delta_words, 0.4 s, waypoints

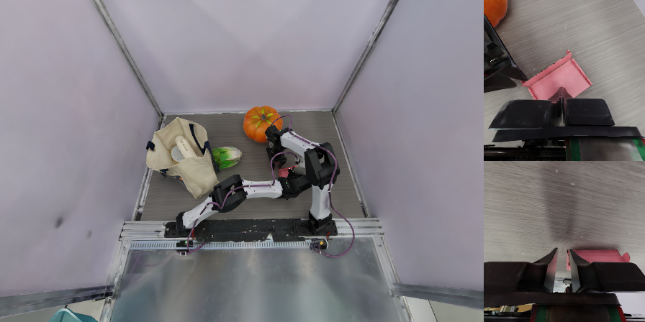R 162 918 490, -2 100 6, 98 1 19, 26. L 249 907 422, 32 53 79, 93 0 -38, 0. Camera 951, -2 87 50, 100 3 0

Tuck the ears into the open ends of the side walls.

R left 1 away 6 tipaway 0 open 1 L right 1 down 1 near 4 tipnear 1 cw 1 tipleft 1
